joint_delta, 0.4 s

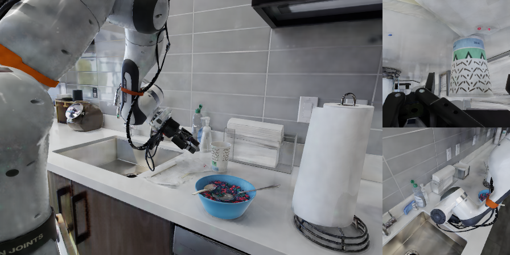R joints 9 35 32 -111 -84 106 140, 594 221 92, 54 -62 -57, 76 65 2, 88. Camera 20 -437 370, 62 76 -21, 78 -63 3

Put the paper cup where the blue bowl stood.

R531568465565468457500499
